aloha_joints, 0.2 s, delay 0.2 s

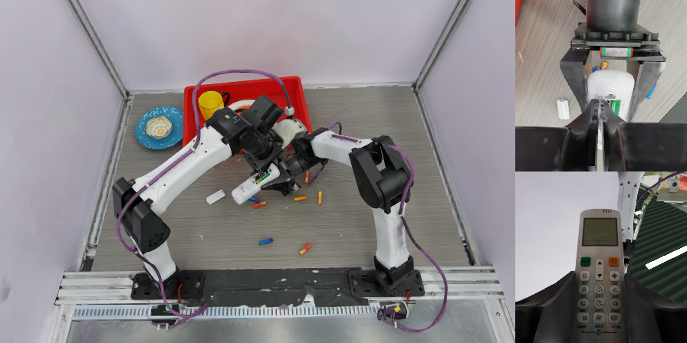R joints 30 120 80 -49 -83 91, 244 37 174, -50 86 -10, -87 -50 0, 47. L joints -46 100 103 -66 4 11, 265 21 214, 26 -38 -89, -85 -53 -2, 4. Camera -176 18 947, 50 3 -86, -1 -100 -4
[-0.803, 1.743, 1.795, -1.149, 0.070, 0.198, 0.04, 0.526, 2.098, 1.400, -0.853, -1.456, 1.588, 0.53]

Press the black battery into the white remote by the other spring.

[-0.806, 1.696, 1.775, -1.161, 0.086, 0.206, 0.04, 0.528, 2.099, 1.401, -0.859, -1.461, 1.577, 0.41]
